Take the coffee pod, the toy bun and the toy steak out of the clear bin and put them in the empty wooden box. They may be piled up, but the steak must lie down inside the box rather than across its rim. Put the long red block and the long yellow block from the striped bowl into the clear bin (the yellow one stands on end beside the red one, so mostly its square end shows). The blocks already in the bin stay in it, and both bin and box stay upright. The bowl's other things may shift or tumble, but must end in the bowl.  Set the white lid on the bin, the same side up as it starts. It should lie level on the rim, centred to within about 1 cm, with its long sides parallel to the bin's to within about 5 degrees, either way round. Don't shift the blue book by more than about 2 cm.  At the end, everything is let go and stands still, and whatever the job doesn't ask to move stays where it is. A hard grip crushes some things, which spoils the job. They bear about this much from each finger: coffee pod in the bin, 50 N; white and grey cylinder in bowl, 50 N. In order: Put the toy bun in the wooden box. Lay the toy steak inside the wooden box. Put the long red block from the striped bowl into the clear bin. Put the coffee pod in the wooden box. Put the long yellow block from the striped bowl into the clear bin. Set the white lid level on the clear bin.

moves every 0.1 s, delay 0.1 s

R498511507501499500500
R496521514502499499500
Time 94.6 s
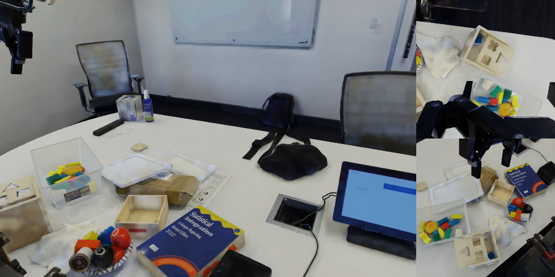C526 R375535416465593490415473546088e375445308

R493542528504497498500
R489559537505495497500
R487571544506492496500
R486577547507491495500
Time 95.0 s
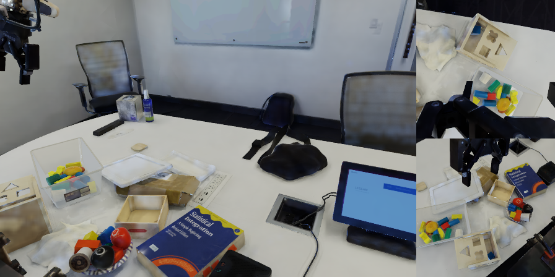C526 R373545424467594494414473543088e376446315

R488577549509490494489
R489576549510489493489
R490574550511488493492
R490573551511487493500
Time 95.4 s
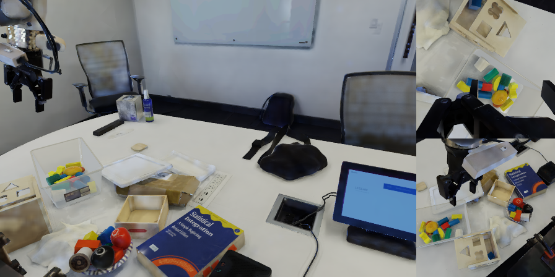C526 R368568438472596500409474533077e379450331

R490572553511487493500
R489573555511487493500
R488573557512487493500
R488574558512488493500
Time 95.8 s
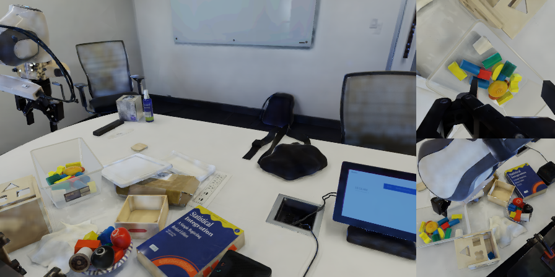C526 R364590451479598508404478520077e380459349

R488575558512488493500
R490576558511488493500
R491576558511489493500
R492577559510489493500
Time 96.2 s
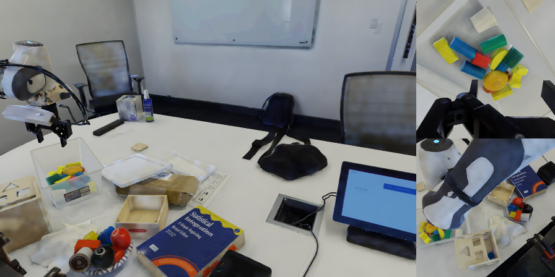C526 R360608463483597516402482509077e380472364

R492576559510490493500
R492575559509491494500
R493568553507493495500
R494561548506495496500
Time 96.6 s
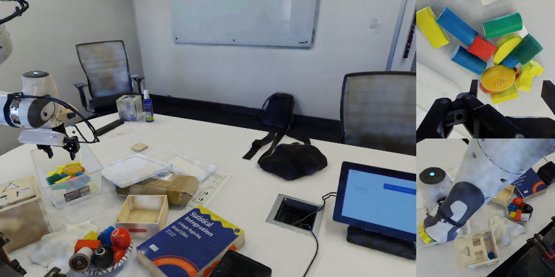C526 R356633478487596523401487498077e376495378

R497547538504496497500
R499536530504497497500
R502521521503498498500
R503510514502498498500
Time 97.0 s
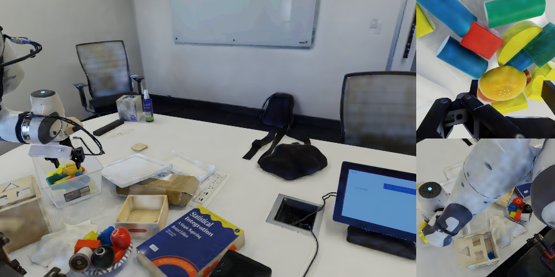C526 R354647487487596526401488496077e373511384

R504503510501498498500
R503500507501498498500
R503500504500498498500
R503501502500498498500
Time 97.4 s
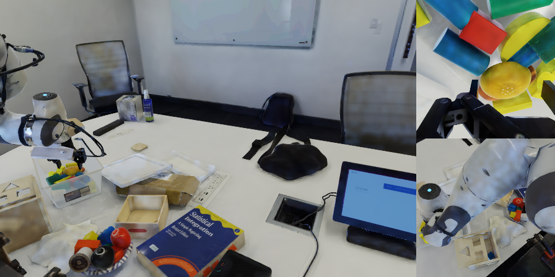C526 R354649489487595527401488496077e373515384

R503502500
R502502499
R501501499
hold
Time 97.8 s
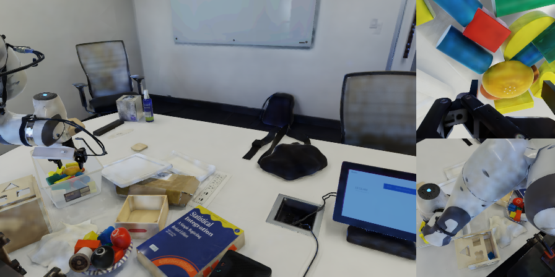C526 R354649490488596527401489494077e373515384

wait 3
R500501502
R499503503
R498506504
R498508504
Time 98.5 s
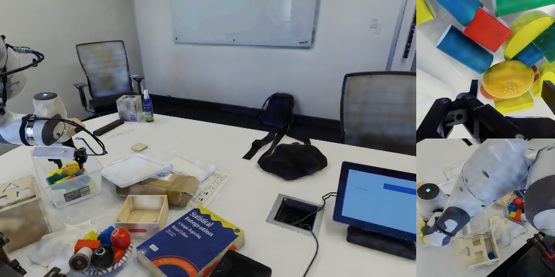C526 R354649490489596527401490494077e373516384

R498510504
R499508504
R499509504
R499509504
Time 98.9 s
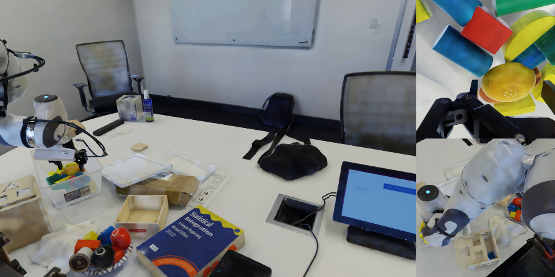C526 R354651491489596527401490494077e372519385

R499509505
R499507504
R499508504
R499508504
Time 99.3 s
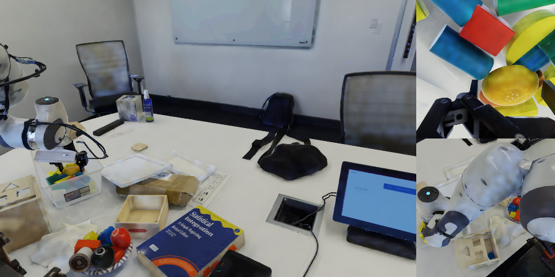C526 R353654491489596527401490494077e372521385

R499509504
R499507504
R500505503
R500503503
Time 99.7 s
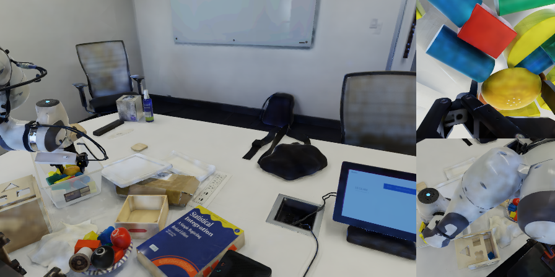C526 R353656492489596527401490494077e372523385

R500501502
hold
hold
hold
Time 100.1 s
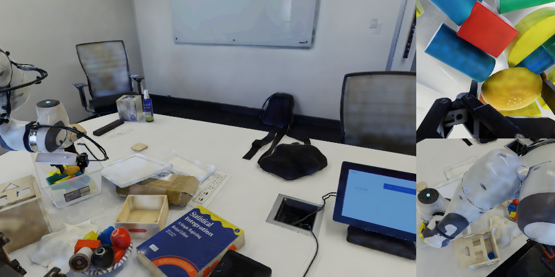C526 R353656492488596527401490494077e372524385

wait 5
R500500500500500500460
R500500500500500500460
R500500500500500500460
R500501499500500500460
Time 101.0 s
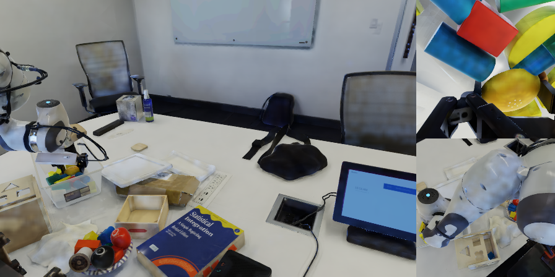C526 R353656493488596527401490494069e372525385

R500501500500500500460
R500500500500500500460
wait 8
R501489496
R503479493
R504459484
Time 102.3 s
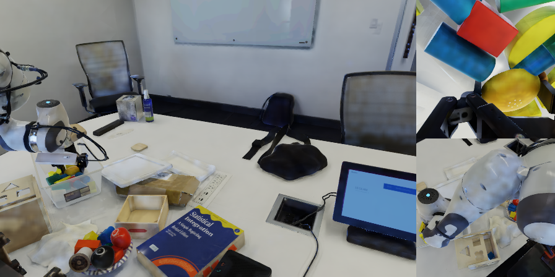C526 R353656493489596527401490494069e372523385

R506441473498500499490
R518430457497501499490
R530426443495502499490
R545434431494503498490
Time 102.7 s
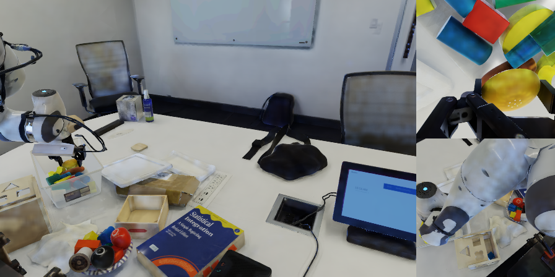C526 R355644490489596526401491493069e373512383

R556442424493503498490
R562453421493502498490
R564460422493501498490
R565467424493501498490
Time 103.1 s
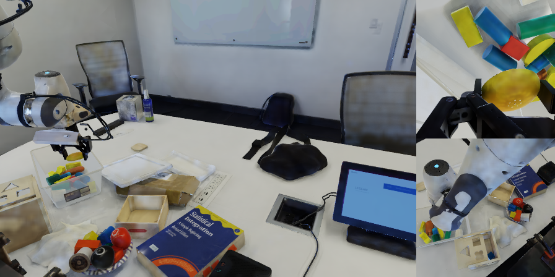C526 R369631478492597522400492498069e379493378

R565472427493500498490
R565478431493500498490
R565481434492500498490
R566487437493500498490
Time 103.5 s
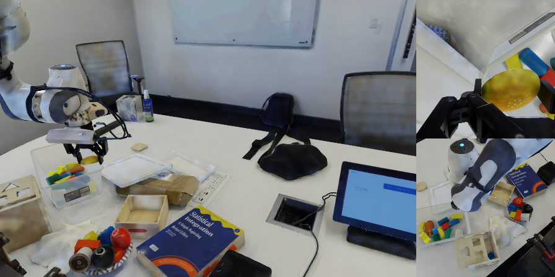C526 R391626460495599515400495502069e388481370

R566491440493500498490
R565497443494500499490
R565502445494500499490
R563510449495499499490
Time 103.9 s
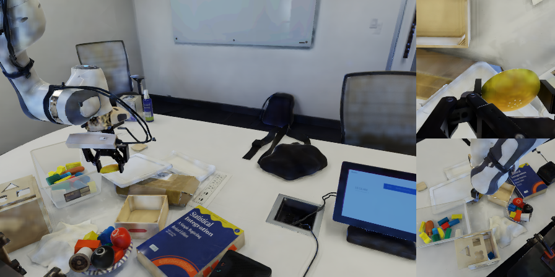C526 R414626444498600507400498505069e396476364

R562517452495499499490
R554530459496499499490
R547542466497499500490
R530550480
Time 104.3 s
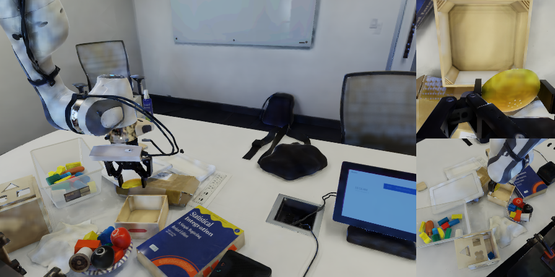C526 R437632428500600500400500507069e405479362

R518554494
R507550503502497500490
R502544508502497499490
R501533509502497499490
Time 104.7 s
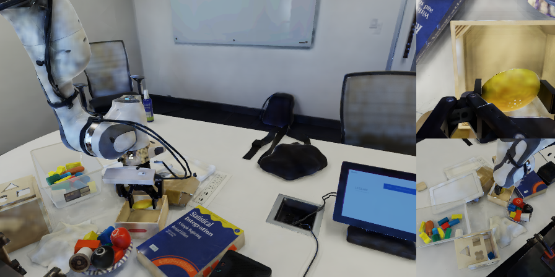C526 R443645422499600498400500508069e411487366

R501523510503498499490
R502512509503498499490
R502504508503498499490
R501500507502498499514
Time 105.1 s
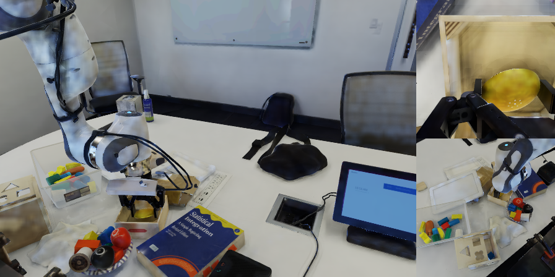C526 R442655423500600498400500507069e412495369

R501498506502498500509
R500498504502498500509
R499498503
R499499501
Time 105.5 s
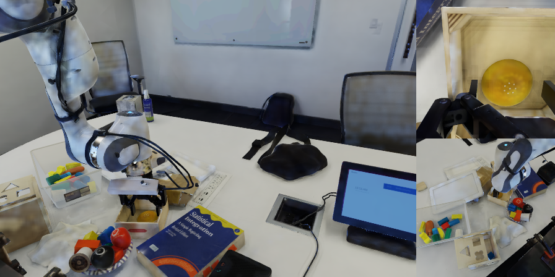C526 R443655424500600499400500506078e413496369

R498499500
R498499499
R497500499
R497500499
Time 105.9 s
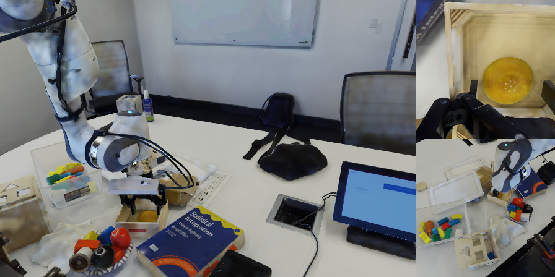C526 R443655425500600499400500505078e413496369

R498500498
R498500498
hold
hold
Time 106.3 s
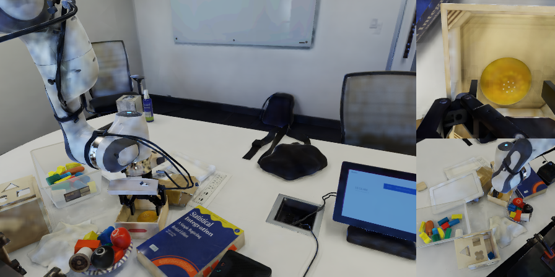C526 R443655424500600499400500505078e413496369

hold
hold
hold
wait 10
R500487500
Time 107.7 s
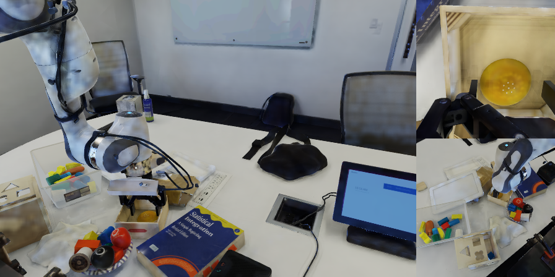C526 R443655424500600500400500505078e413495369

R500476500
R494458503500502500500
R488443505500505500500
R469438516500509500500
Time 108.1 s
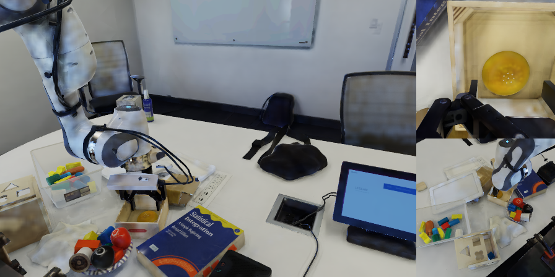C526 R443649426500600502400500506078e411491367

R452438525500513500500
R436448534500517500473
R428459539500519499473
R428472541500522499476
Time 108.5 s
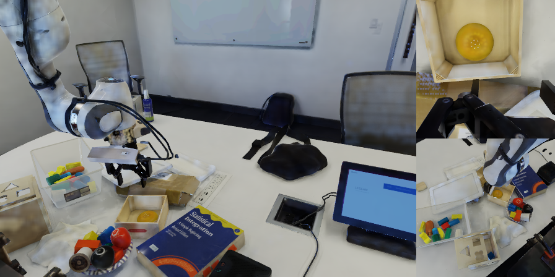C526 R433633434500600505401499515075e403480365

R432481542501523498486
R435489544501525498495
R438494548501526498500
R438500553501526498500
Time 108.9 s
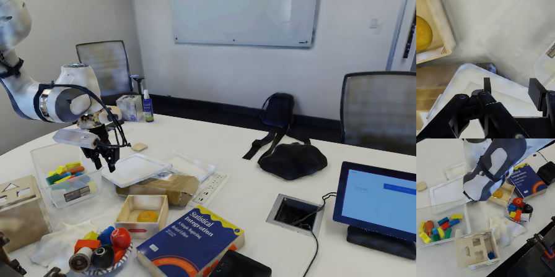C526 R405624449501600508407498537050e386477367

R438506557501526497500
R439514559502525497500
R439520560502525496500
R439528561502523496500
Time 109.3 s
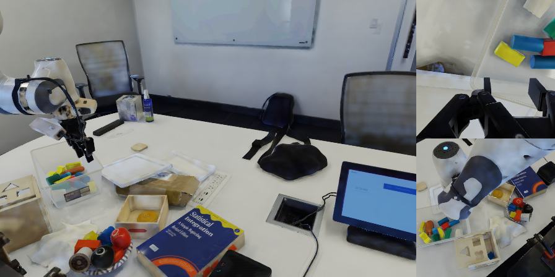C526 R384622463503599511419496558050e372481371

R440532562501522496500
R442540562501519496500
R445547561501518496500
R458553553501513496500
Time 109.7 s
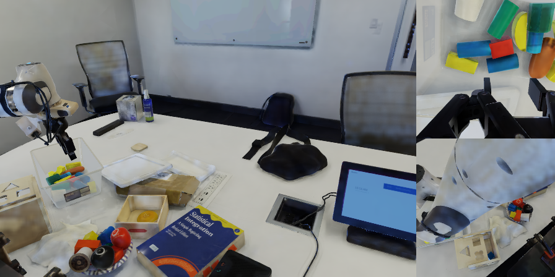C526 R363628478506599512432496573050e359494376

R469558545501510496500
R485554534501506496500
R495546526500504496500
R500531518500502497500
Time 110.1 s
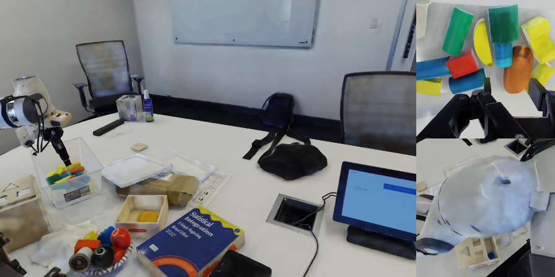C526 R353641488508599512439495579050e354512381

R500519514500502498500
R500510510
R500506506499502498500
R500505504499502498500
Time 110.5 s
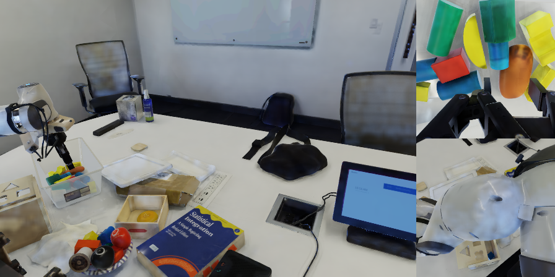C526 R353646491508599513439495579050e354519382

R500506502499502498500
R500507502
R500505502
R500503502
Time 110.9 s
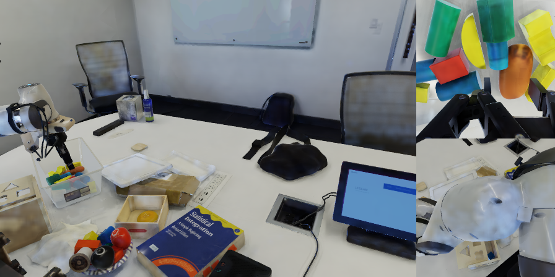C526 R353647491509599512440496580050e354521382

hold
hold
R500497500
R501498499
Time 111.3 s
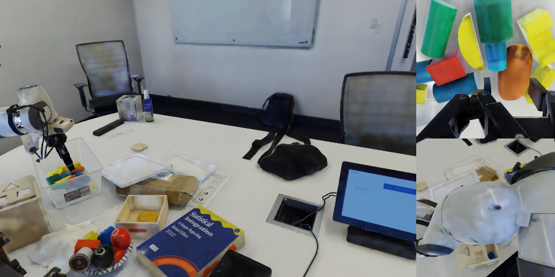C526 R353648492510599512440496580050e354523382

R501499498
R501499498
R501499498
R501499498
R501499498
R501499498
R501499498
R501499498
R501499498
R501499498
R500499498
R500498499
R500498499
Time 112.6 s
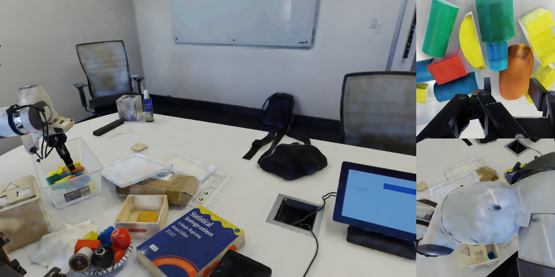C526 R353648492511599512440497580050e354523382

R499498500
hold
hold
hold
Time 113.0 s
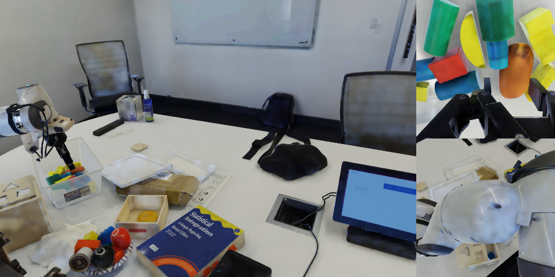C526 R353647492511599512440497580050e354522382

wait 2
R498504502
R498508504
R498508504
R498511506501501500500
R499515508
R499514508
R498516511501501501500
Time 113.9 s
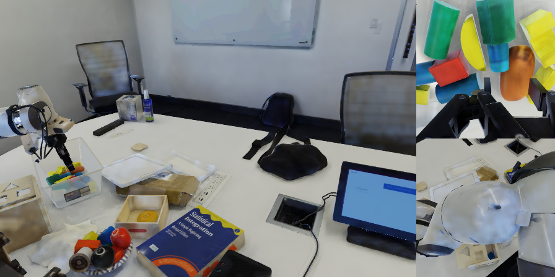C526 R353649491511599512441497581050e354523382

R498517513
R499514513
R497514515
R496513516
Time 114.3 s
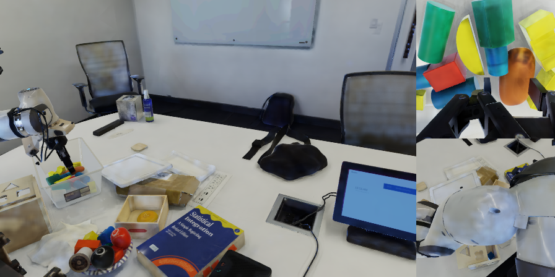C526 R353651492511599512442497581050e354526382

R494512517
R495514516
R497516513
R498516511
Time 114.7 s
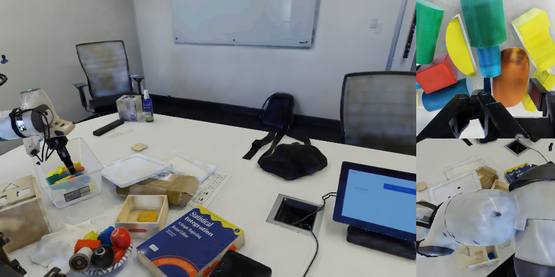C526 R352652494510599511442497581050e355531383

R499517509
R499517509
R499515508
R498512508
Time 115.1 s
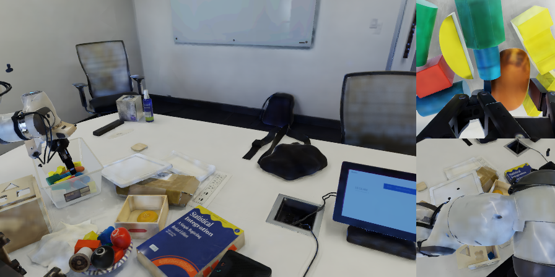C526 R352655495511599512442497581050e356536382

R498510507
R498507506
R498506506
R498506505
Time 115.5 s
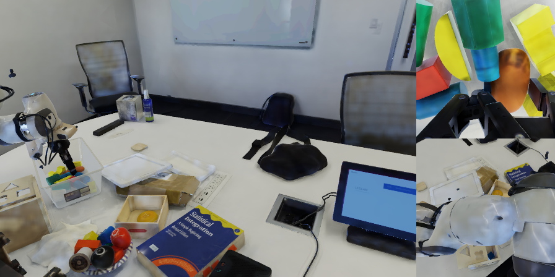C526 R352656496510599512442496581050e357538382

R498506505
R498505506
R496501507
R500500500500500500500
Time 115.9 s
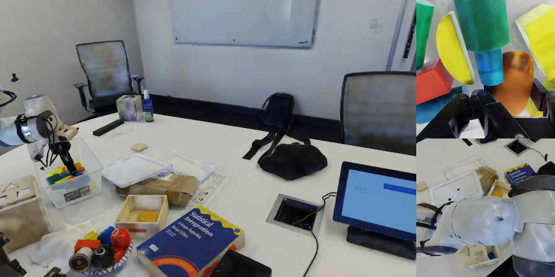C526 R352659495511599511442497581051e357540382

hold
hold
hold
R500500500500500500460
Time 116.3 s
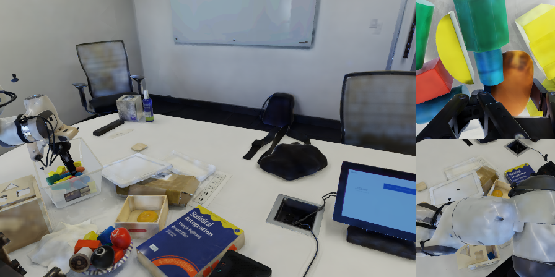C526 R352658495511599511442497582051e357541382

R500500500500500500460
R499500500500500500460
R499501500500500500460
R499501500500500500460
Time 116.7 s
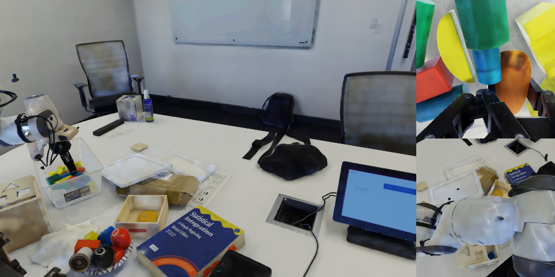C526 R353658495511599510442498582042e358540382

R499501500500500500460
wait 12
R497488499
R495475497
R500453488500497500490
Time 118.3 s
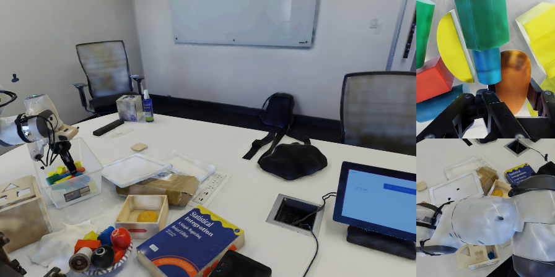C526 R353658495511599510442498582041e357539382

R504434478500494500461
R521425461499490500465
R537423445498486499466
R555438422495484498467
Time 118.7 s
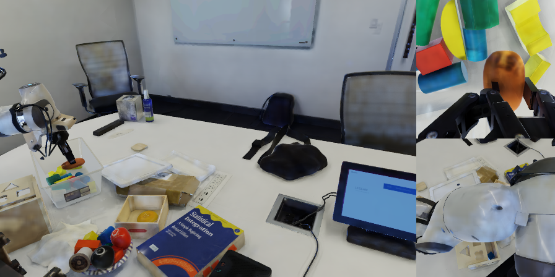C526 R353647497510598515439494579034e355527383

R571464395490483498490
R582491375487481497490
R586505367486480497490
R582509368487478498490
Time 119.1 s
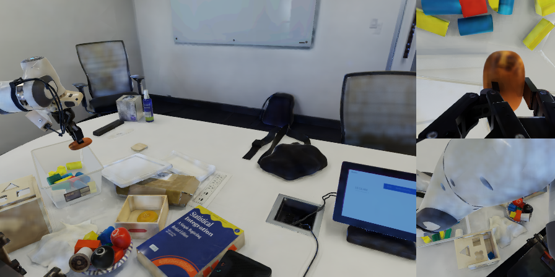C526 R371624491510597521425493566034e361498378

R573500380491477499490
R566485404496476500490
R564479416497476500490
R566481426499476500490
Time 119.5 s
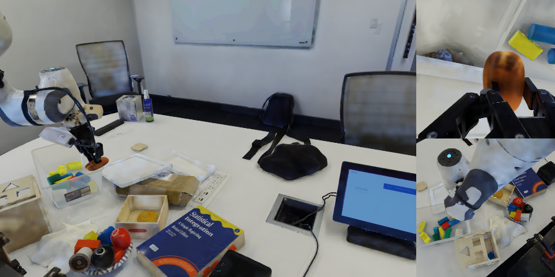C526 R396628461509599513413502550034e375484373

R568482434500476500490
R568485440501477500490
R569488443502478499490
R569494446502480499490
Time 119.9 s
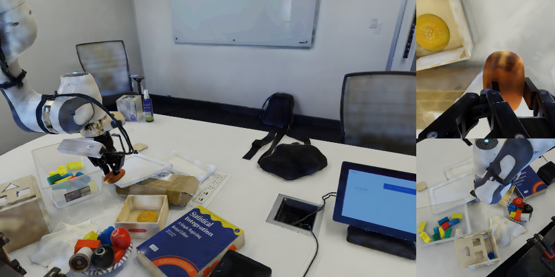C526 R417629441506599511404503529034e392477366

R568500448503481499490
R562511454503484499490
R558521460503486498490
R539536475503490498490
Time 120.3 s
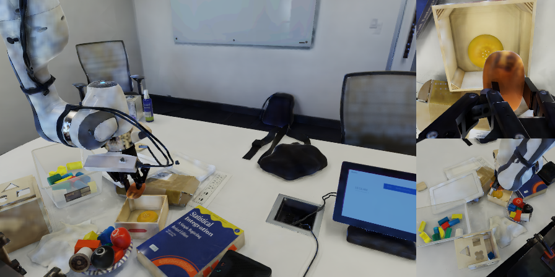C526 R436631427504599512401502514034e407476360

R523549488503494498490
R509549501503496499490
R505544509503497499490
R508532511503497498490
